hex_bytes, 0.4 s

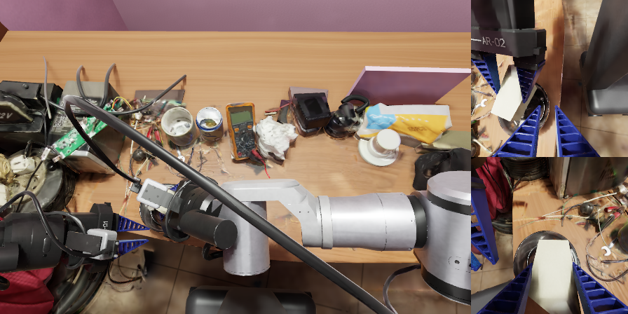R -171 623 106, -65 72 24, 34 0 94, 56. L -207 599 35, 72 69 8, -7 18 -98, 22. Camera 703, -3 95 32, 100 3 0

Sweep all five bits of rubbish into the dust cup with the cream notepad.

7488886DE7FA7FD7FF90A800800800800800800C9C
